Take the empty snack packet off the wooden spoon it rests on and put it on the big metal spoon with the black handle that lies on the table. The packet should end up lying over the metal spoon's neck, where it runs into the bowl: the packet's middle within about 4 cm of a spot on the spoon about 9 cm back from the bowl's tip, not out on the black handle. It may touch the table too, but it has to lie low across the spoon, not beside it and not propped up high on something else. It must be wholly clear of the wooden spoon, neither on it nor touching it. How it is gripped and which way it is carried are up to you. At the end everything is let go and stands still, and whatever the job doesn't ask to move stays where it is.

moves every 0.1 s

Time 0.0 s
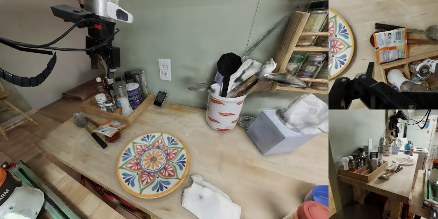C536 R438543364470595491422481560088e379450285

R502514497503499505460
R503529495506497510460
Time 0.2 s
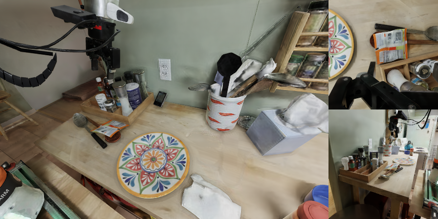C536 R438544364468594491422479559080e379450286

R504534494508497512460
R507541494510497514460
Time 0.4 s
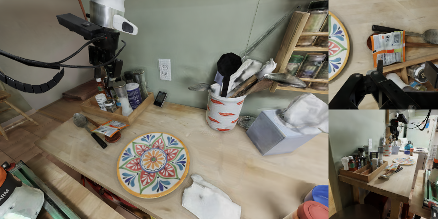C536 R438549362462592494423472557060e381450287

R508544495511496515466
R508538496510497513476
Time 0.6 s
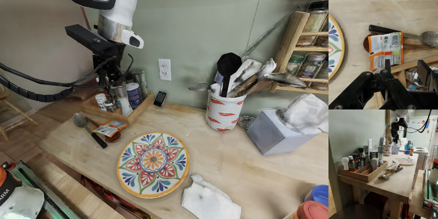C536 R438556361455589497424464554040e384450290

R509540496510497514486
R509542496511496514500
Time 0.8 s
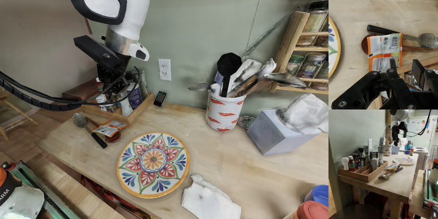C536 R439561360449586500426456551030e388451294

R509537496510497513500
R510540495510497513500
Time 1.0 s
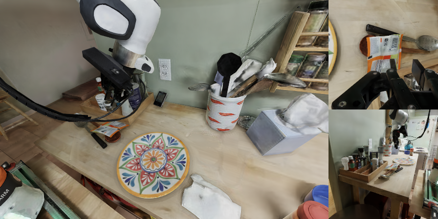C536 R439568359443582503429448547031e392452299

R511542495511497514500
R511536497510497513500
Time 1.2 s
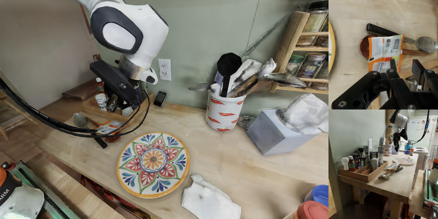C536 R440574358438578506431442544031e396453304

R512537496510496514500
R512535496509496515500
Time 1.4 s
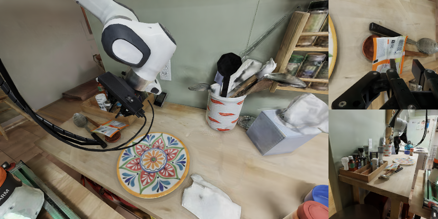C536 R440580357433574508434436540031e401456309

R512533497509496515500
R511523499507497511500
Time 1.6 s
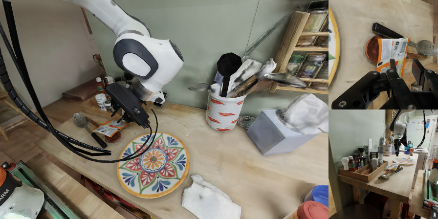C536 R441585355428569510438430536031e406460314

R510519500506498509500
R509514501506498508500
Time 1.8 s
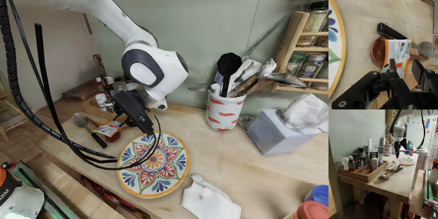C536 R442589355425566510440427534031e410463318

R508511502506498508500
R507510502506499508500
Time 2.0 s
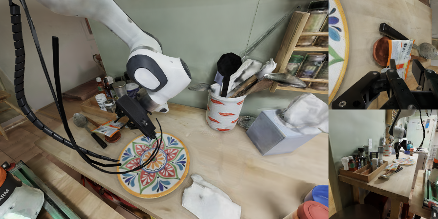C536 R442591354423563510442425532031e412465320

R507509502505499507500
R506507502505499506500
